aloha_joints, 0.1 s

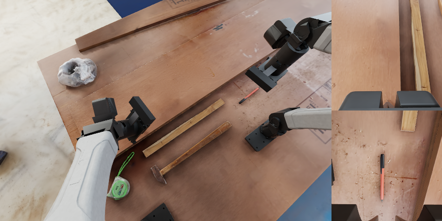R joints -16 70 52 -72 0 -109, 177 -395 93, 0 -1 -100, 100 6 0, 28. L joints -18 96 57 -33 37 63, 291 129 33, 4 -65 -76, -100 -5 -1, 0. Camera 120 132 584, 31 -21 -93, -56 -83 0
[-0.316, 1.681, 1.000, -0.581, 0.646, 1.101, 0.00, -0.274, 1.222, 0.916, -1.264, 0.009, -1.905, 0.38]

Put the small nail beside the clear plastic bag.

[-0.314, 1.658, 1.044, -0.614, 0.640, 1.107, 0.00, -0.274, 1.222, 0.916, -1.264, 0.009, -1.905, 0.41]
